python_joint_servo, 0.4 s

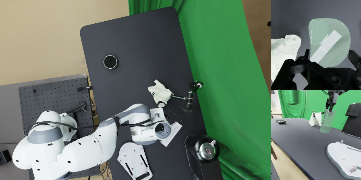R joints -30 14 26 -123 -9 134 -130, 562 -41 192, 0 -1 -100, -75 -66 1, 84. Camera 474 112 1379, 1 4 -100, 99 -16 0
arm.servo_j([-0.520, 0.241, 0.459, -2.138, -0.151, 2.337, -2.272])
arm.gripper.move(0.084)

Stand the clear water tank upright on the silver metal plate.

arm.servo_j([-0.525, 0.280, 0.459, -2.103, -0.159, 2.335, -2.285])
